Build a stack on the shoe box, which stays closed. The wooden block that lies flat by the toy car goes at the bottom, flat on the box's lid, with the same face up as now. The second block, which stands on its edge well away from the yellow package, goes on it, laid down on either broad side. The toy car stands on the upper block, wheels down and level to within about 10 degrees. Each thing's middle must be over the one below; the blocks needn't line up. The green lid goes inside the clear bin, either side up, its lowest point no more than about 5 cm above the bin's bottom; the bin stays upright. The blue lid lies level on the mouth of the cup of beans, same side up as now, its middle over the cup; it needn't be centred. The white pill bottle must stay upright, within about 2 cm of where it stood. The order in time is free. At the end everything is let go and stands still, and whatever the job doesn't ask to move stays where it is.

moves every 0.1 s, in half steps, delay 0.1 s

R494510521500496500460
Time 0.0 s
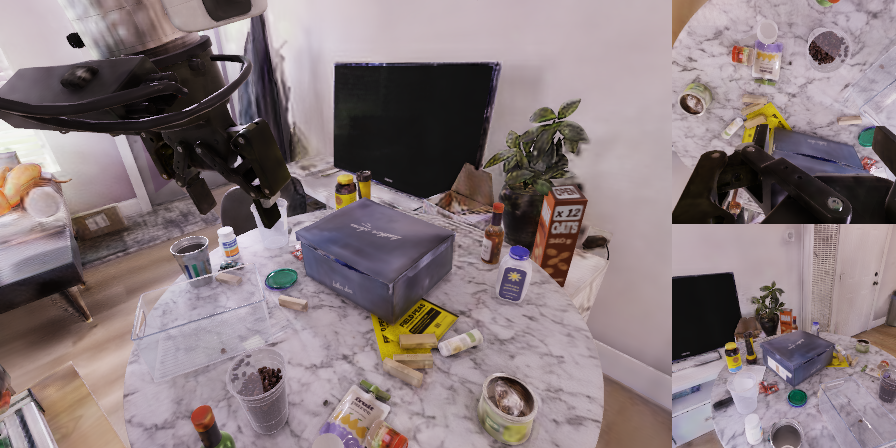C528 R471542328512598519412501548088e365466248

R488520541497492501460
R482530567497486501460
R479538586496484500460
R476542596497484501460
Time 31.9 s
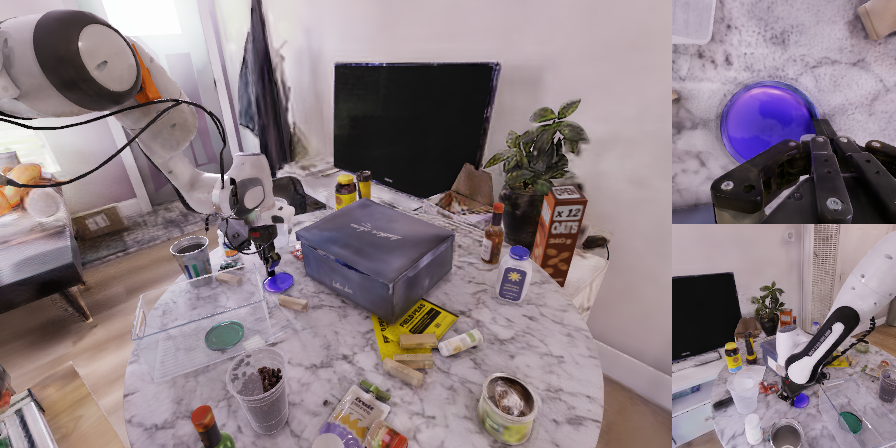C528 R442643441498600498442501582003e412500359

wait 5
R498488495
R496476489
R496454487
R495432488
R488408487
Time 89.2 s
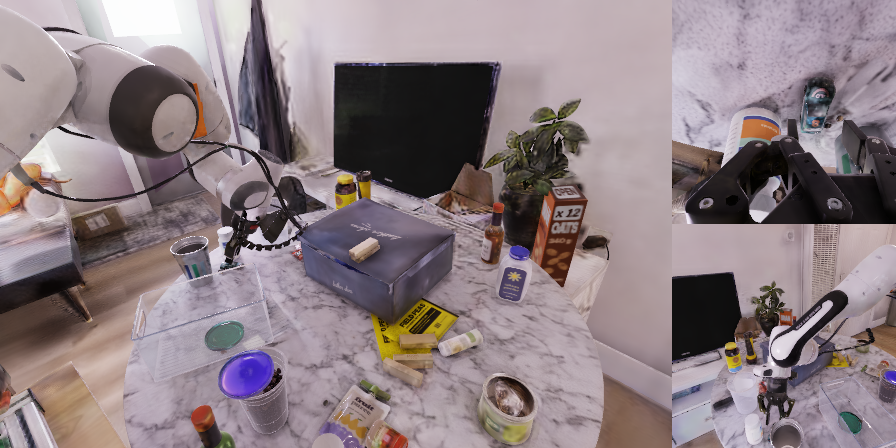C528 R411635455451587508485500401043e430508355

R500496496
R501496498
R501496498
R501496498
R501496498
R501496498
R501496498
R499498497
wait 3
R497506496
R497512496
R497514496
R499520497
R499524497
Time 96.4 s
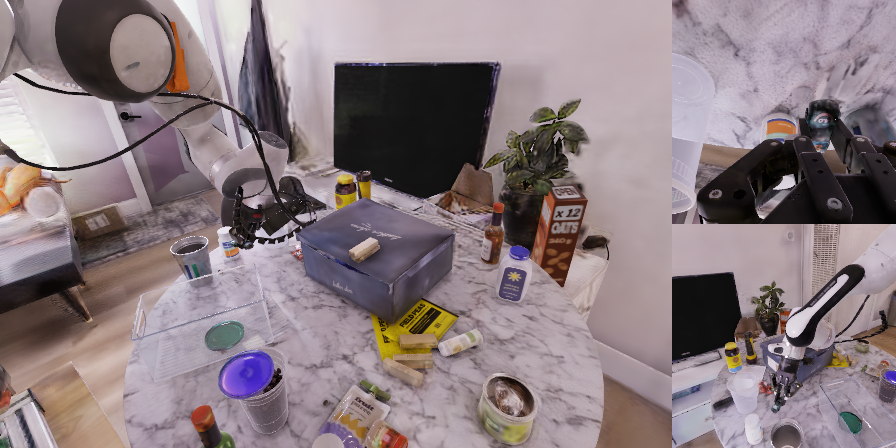C528 R425620450458588524450500414025e432491345

R558432469504558500490
R560436470504560500490
R564442467504560500490
R565446468504558500490
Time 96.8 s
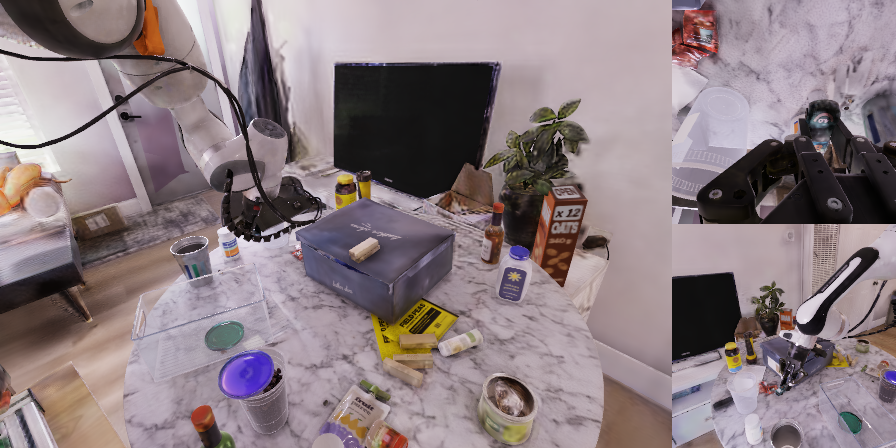C528 R435611446467588536427501431025e430481338

R570450468504558500490
R572454469504558500490
R574458468504558500490
R576462469504558500490
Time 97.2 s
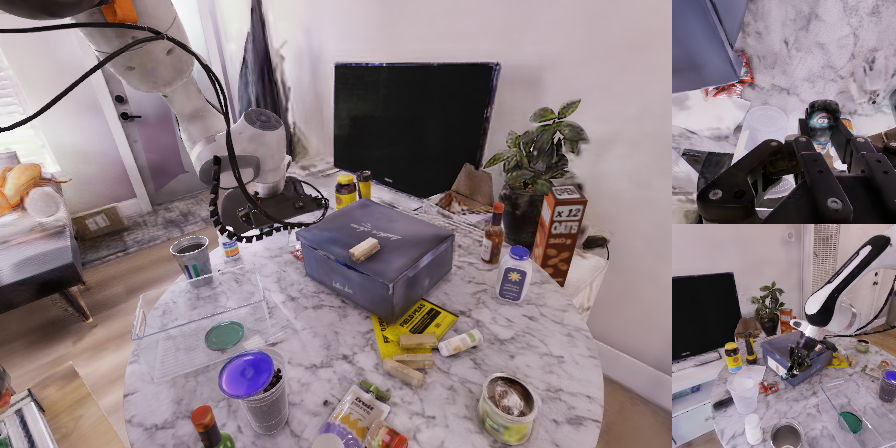C528 R447604441481587545409502458025e428474332

R579466468504558500490
R582470467504558500490
R582476467503558499490
R583480468503558499490
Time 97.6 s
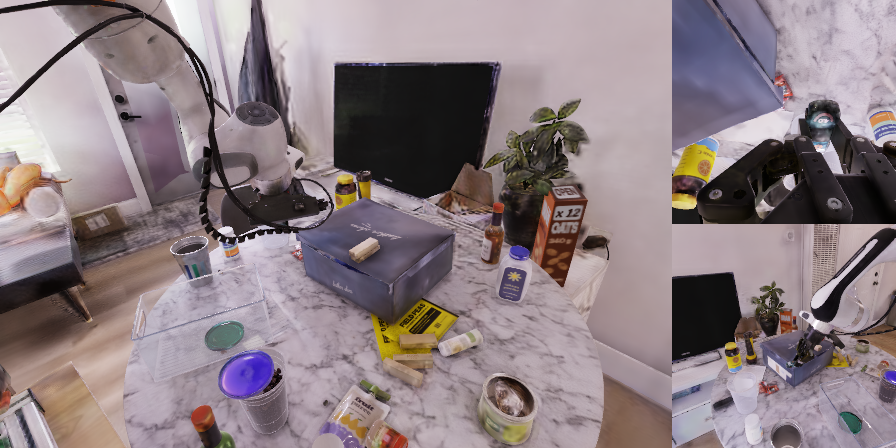C528 R458600437493587549402502482025e426471329

R583482468503558499490
R580482471503558499490
R579482473503558499490
R578484475503558499490
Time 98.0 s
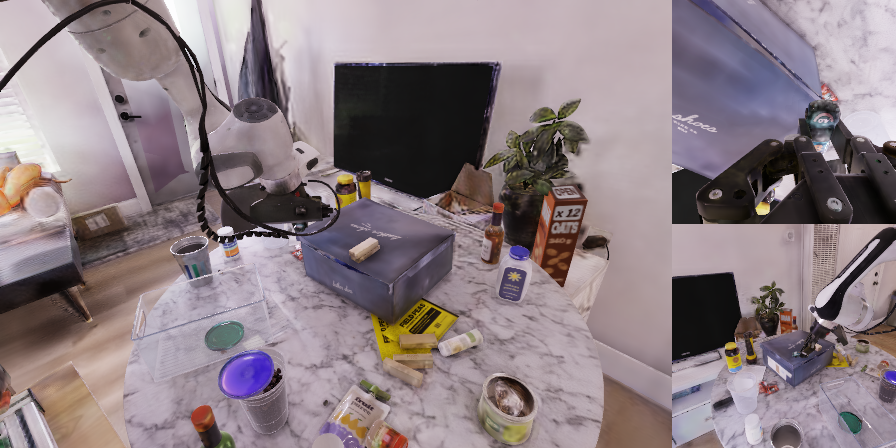C528 R473597430510587548401503515025e423469329

R578484475504556497490
R578486475504556497490
R579488473504556497490
R579488473502554496490
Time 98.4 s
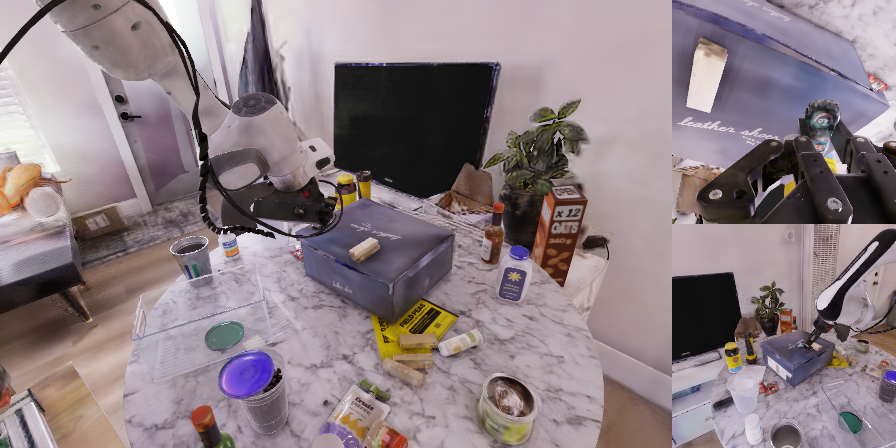C528 R484595426522587545408502540025e419469330

R555494485502538496490
R549498491500532496490
R546506494499530497490
R544510493497526496490
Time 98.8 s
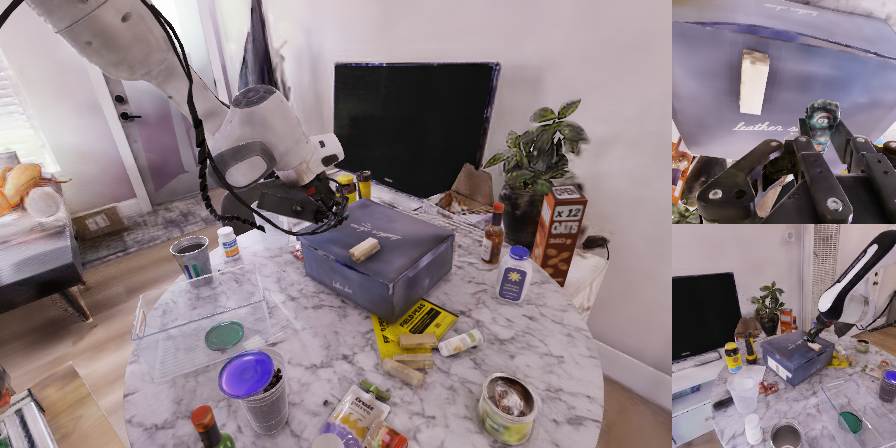C528 R494591421533586539422501562025e413469333

R540518496497524496490
R538522501497520496490
R530524506497514496490
R528528512497508496490
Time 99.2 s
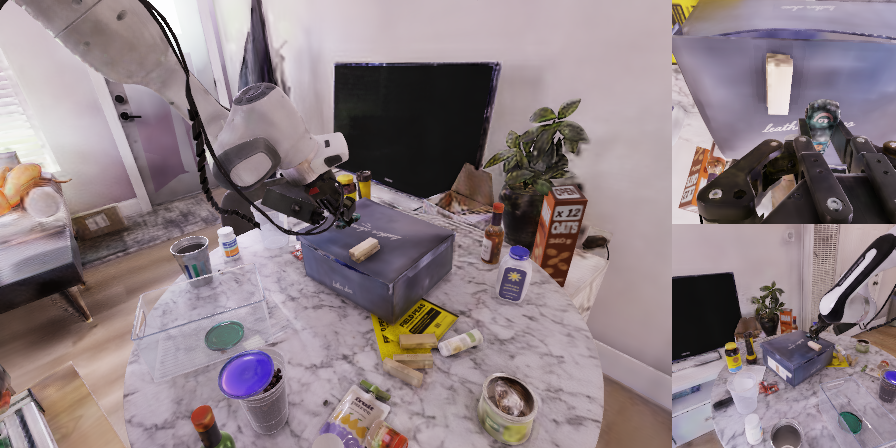C528 R499591417537586535431501572025e410470336

R526528515
R525528517
R525528517
R525530517
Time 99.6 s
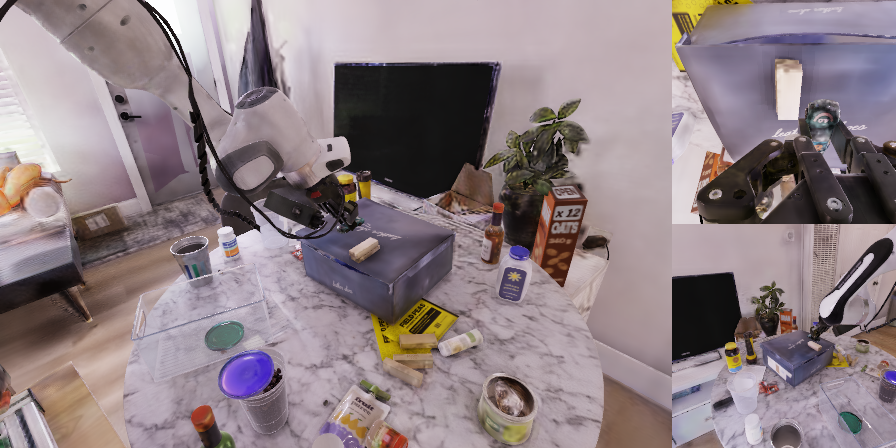C528 R501593416538586533432501574025e410471337

R522528518
R520528522
R518524522498496495490
R517520524498496495490
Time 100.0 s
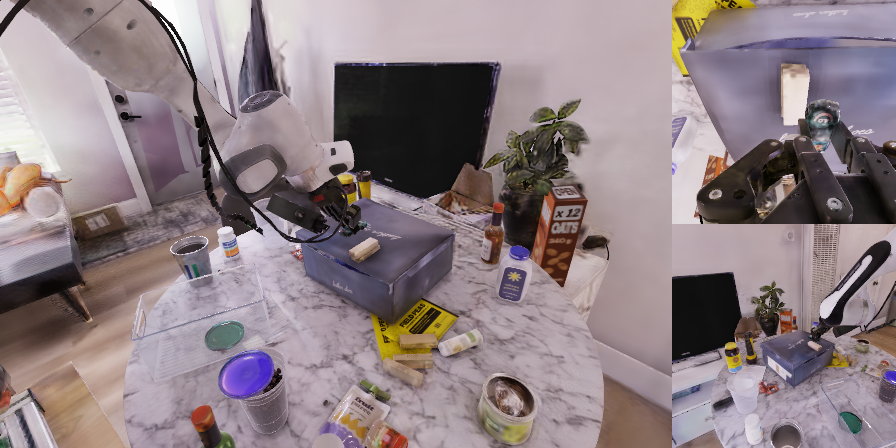C528 R501595415538587533433501574025e411472337

R516518526498496495490
R514516525498496495490
R515516523500496496490
R513516522500496496490
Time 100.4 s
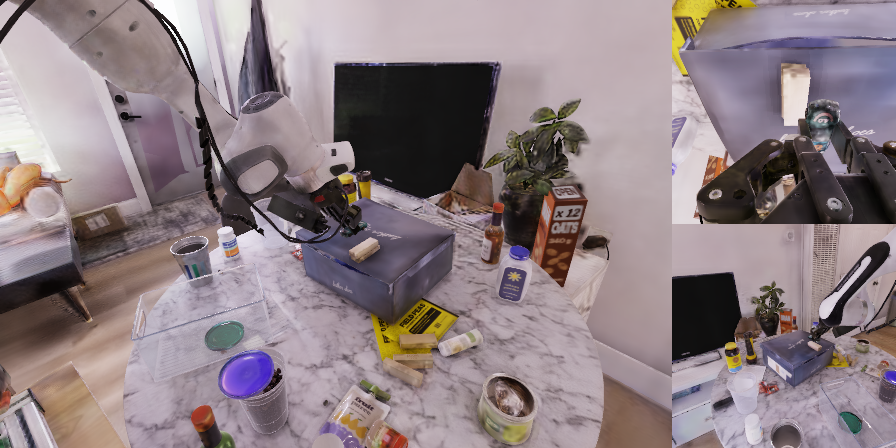C528 R502595416538587533433501574025e412472338

R512516520500496496490
R512512515
R509508509
R505500503
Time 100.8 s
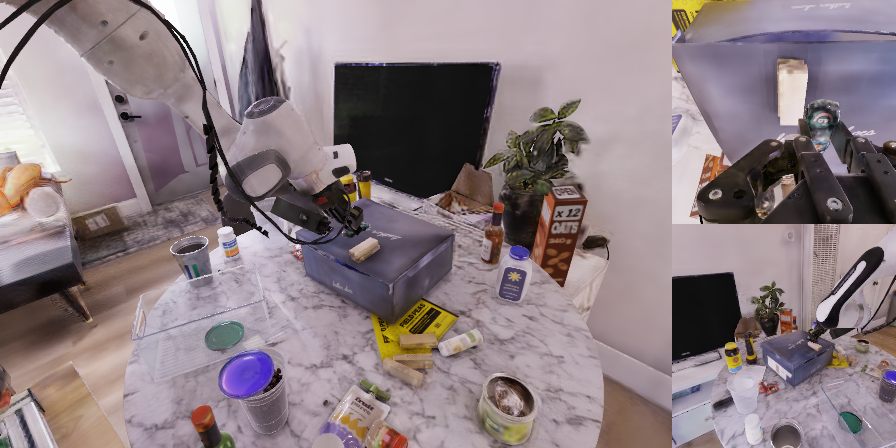C528 R503597418539586533432503573025e413474340

R500496500
R498494499
R495494497
R495494497
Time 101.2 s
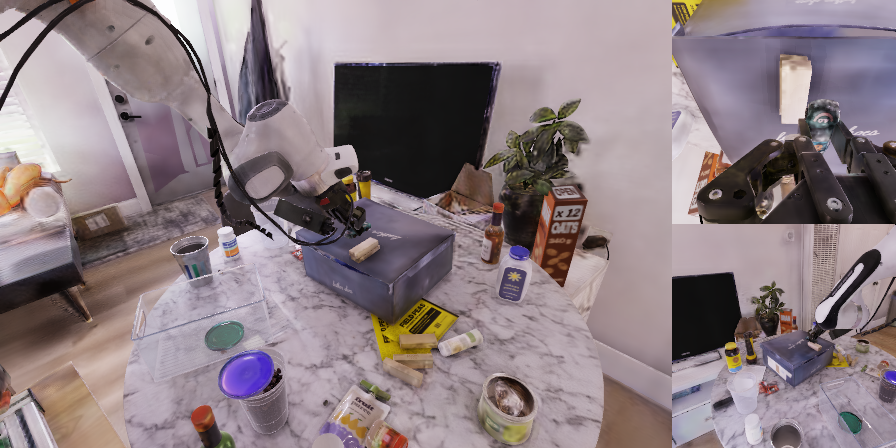C528 R504597419539586533432503573025e413475341

R495494497
R495494497
R495494497
R495496497
R495496497
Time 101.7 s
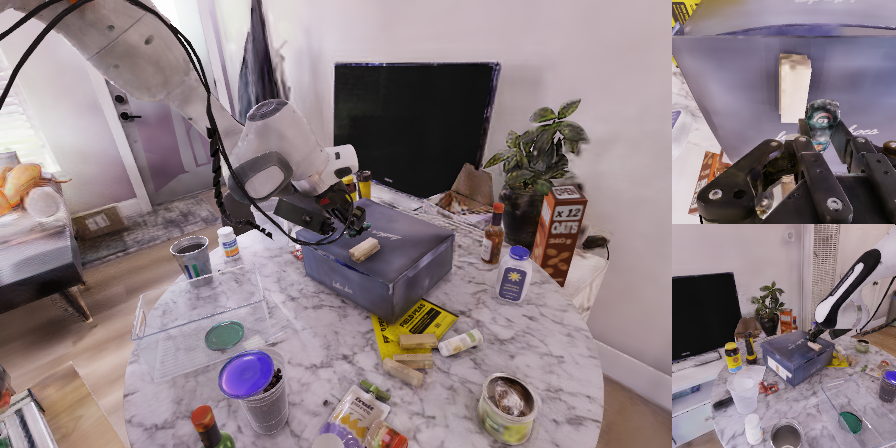C528 R504597419539586533432503573025e413475341

R494498495
R494500495
R494502495
R494504495
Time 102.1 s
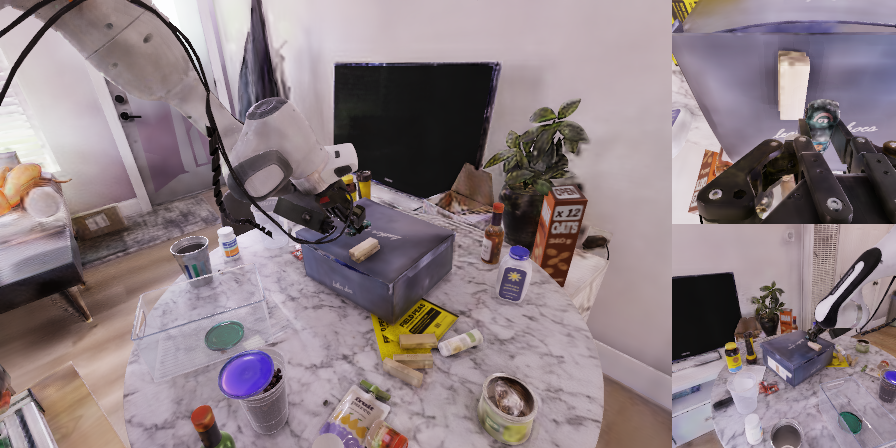C528 R504596419539585534432503573025e413475340

R496502495
R497502496
hold
hold
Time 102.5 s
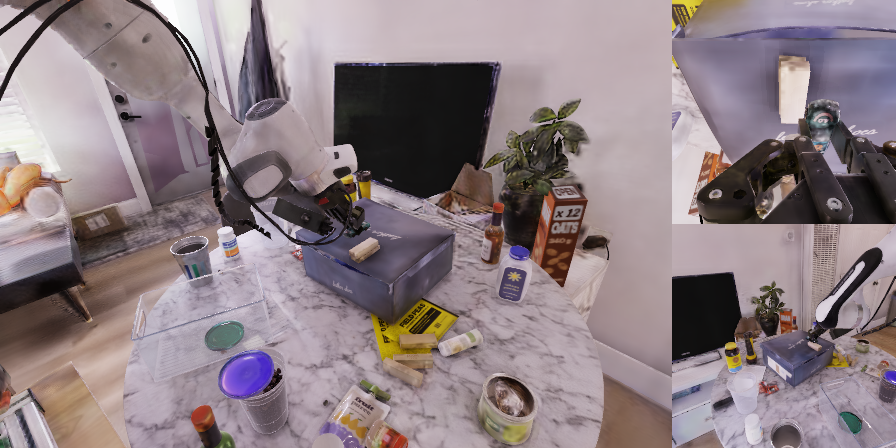C528 R503597418539586533432503573025e413475340

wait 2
R507506490
R516510481
R516510481
R522512480
R520512483
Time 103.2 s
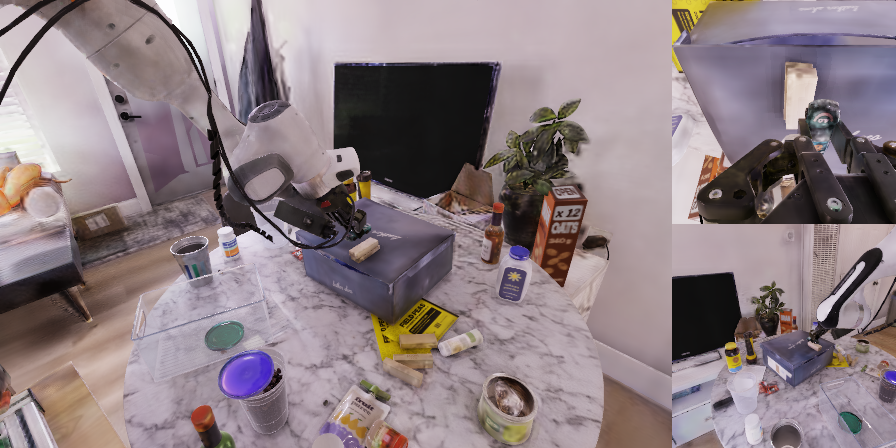C528 R505599416538586533431502573025e415475339

R515512488
R512514490
R510516494
R509516496
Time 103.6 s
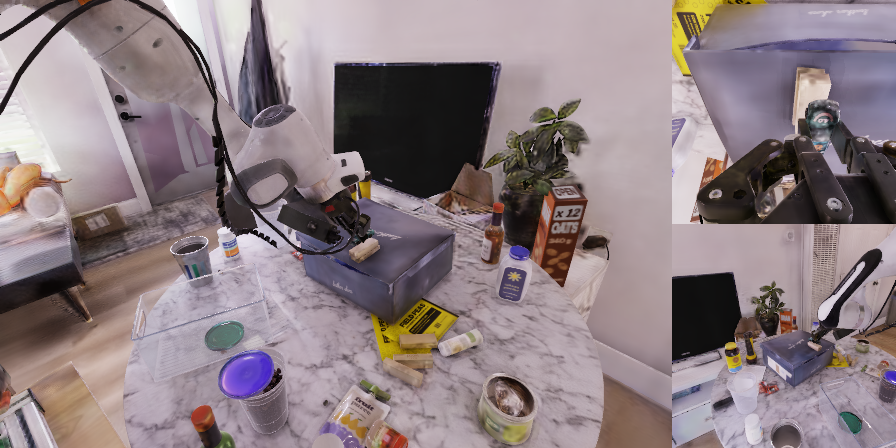C528 R506600414538586533431502572025e418475338

R508518497
R510520498
R512520499
R512520499
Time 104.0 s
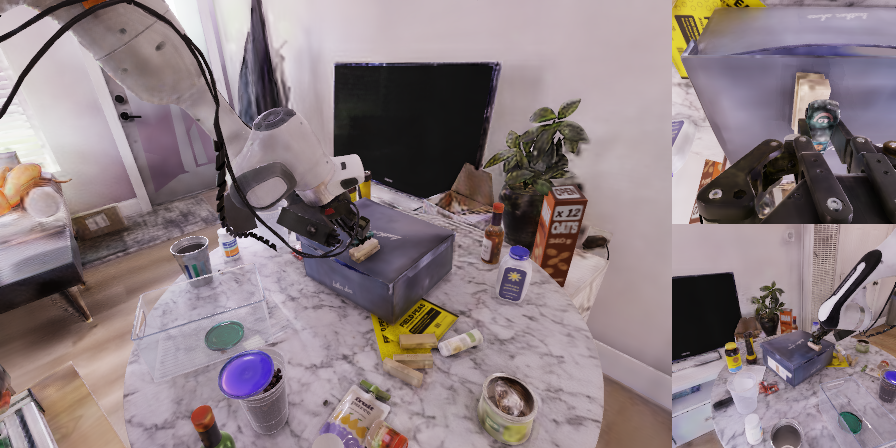C528 R505601414537586534431501572025e419475338

R514520498
R514518498
R514518498
R514516498
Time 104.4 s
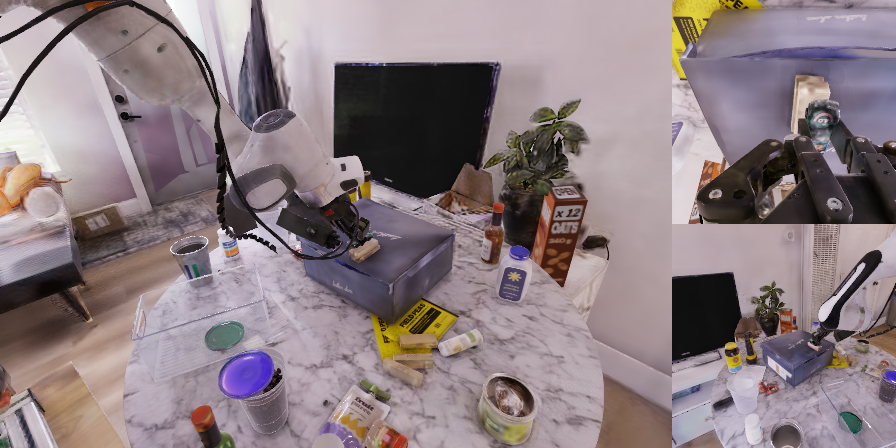C528 R505601414537586534431501572025e420475338

R513516500
R513514500
R512510504
R508504506
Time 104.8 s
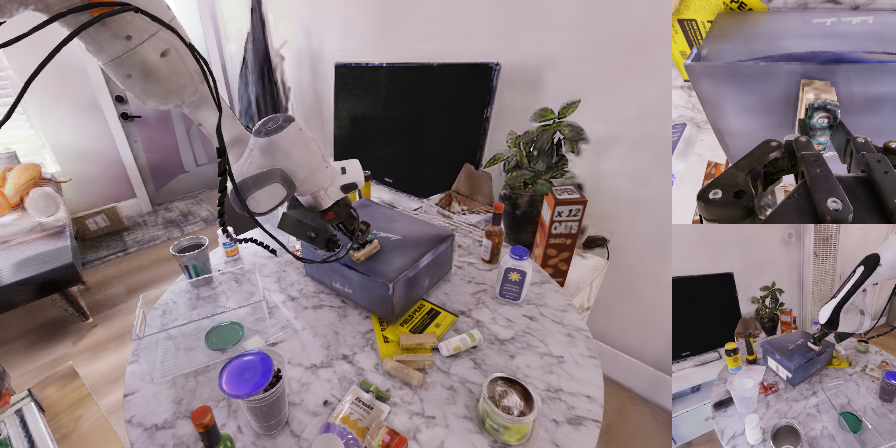C528 R506604413539586533431503573025e420476339

R506500510
R504496509
R504498506
hold
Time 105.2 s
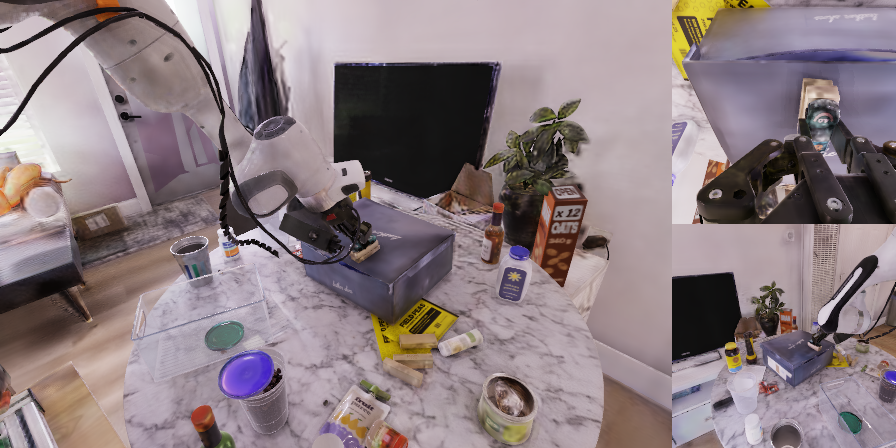C528 R507603414539586533432503573025e420477339

hold
hold
hold
hold
R498500499500500500519
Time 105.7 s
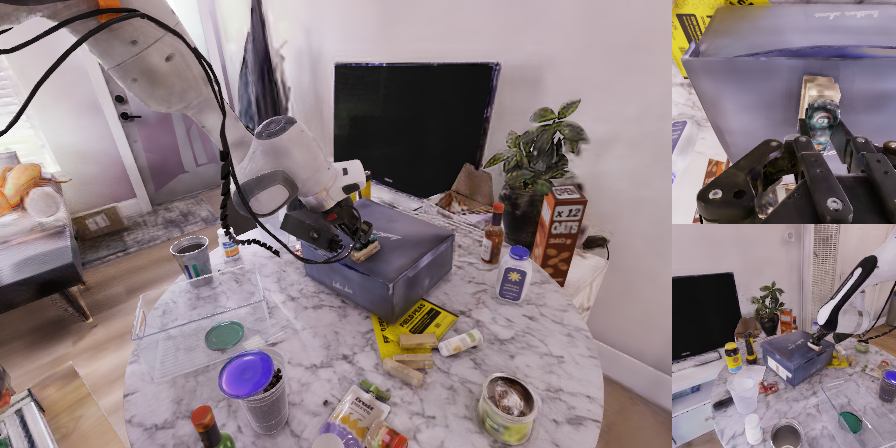C528 R507604414539586533432503573025e421477340

R498500499500500500519
R498500499500500500519
R498500499500500500510
hold
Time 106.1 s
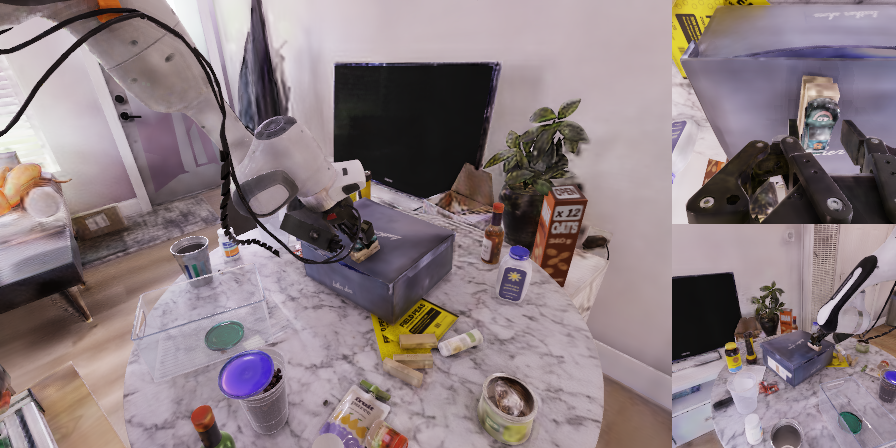C528 R507604414539586534432503573043e421477340

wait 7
R499482497
R497464496
R496436494500500500540
R488410492499500502540
